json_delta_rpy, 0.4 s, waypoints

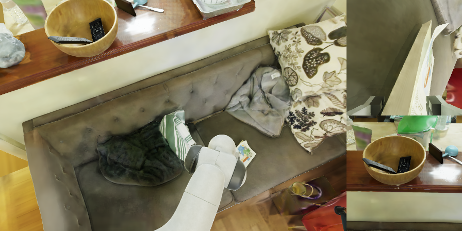R 490 -275 166, 13 -72 -68, 10 -67 73, 45. Camera 115 19 1526, 42 5 -91, 13 -99 0

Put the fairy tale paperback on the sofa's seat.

{"arm": {"position": {"x": -5.0, "y": 41.1, "z": 7.5}, "rotation": {"roll": 4.4, "pitch": 0.3, "yaw": 1.4}, "grip": 0.90}}
